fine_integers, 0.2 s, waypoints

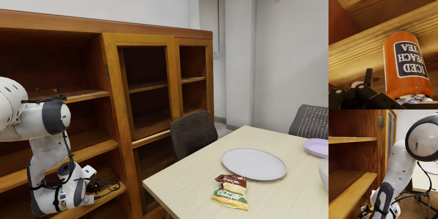R 575 366 -174, 46 30 -84, -51 86 3, 87. Camera -13 -340 466, 92 32 -23, 30 -95 -10
57549,36649,-17350,-6736,24926,2370,8740

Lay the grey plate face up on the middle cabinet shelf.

52675,33590,-14324,-7206,25438,1935,8711
